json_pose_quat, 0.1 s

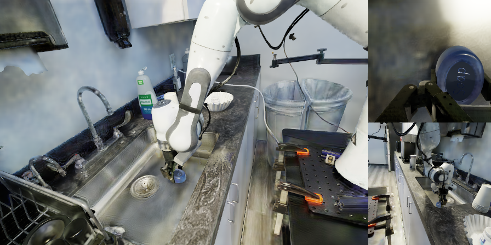R 604 36 -136, 0 0 -100, 24 97 0, 56. Camera 286 526 430, 39 -79 -47, -92 -37 -14
{"arm": {"position": [0.604, 0.036, -0.136], "rotation": [0.001, 0.122, 0.993, -0.002], "gripper": 0.056}}

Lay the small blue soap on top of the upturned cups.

{"arm": {"position": [0.602, 0.035, -0.132], "rotation": [0.000, 0.120, 0.993, -0.002], "gripper": 0.031}}
